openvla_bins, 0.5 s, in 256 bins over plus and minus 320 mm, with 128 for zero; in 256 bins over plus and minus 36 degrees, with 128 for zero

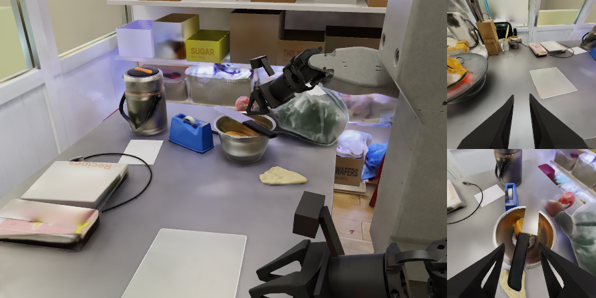R 90 -114 1057, -54 36 76, 67 -36 65, 59. L 47 161 462, -84 19 51, 40 -43 81, 27. Camera 580, -1 -88 -48

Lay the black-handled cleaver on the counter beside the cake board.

128 129 128 128 129 127 170 128 128 129 128 130 128 79
